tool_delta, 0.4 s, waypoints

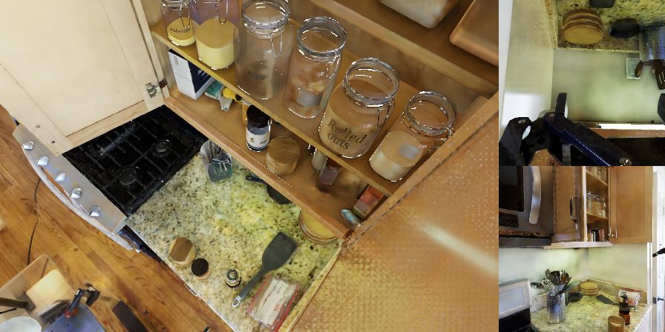R -61 950 -7, 54 51 67, -79 2 61, 89. Camera 1361, 1 89 46, 100 -1 0

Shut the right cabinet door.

R428420446516495513499
